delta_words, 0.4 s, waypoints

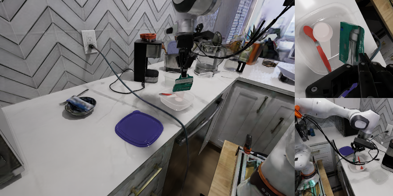R 181 235 595, 9 96 -28, 23 -29 -93, 2. Camera 408, 3 53 85, 100 -6 0

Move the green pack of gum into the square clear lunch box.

R right 1 down 6 near 17 tipaway 1 ccw 4 tipleft 2 open 1
